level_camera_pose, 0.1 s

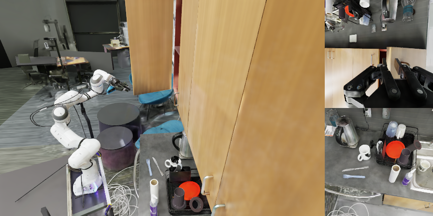R -290 659 1407, 85 28 -44, 46 1 89, 25. Camera 1205, 0 51 86, 100 0 0
R427665602585528456546501589025

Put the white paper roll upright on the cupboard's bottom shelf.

R426672592584527454548500588025
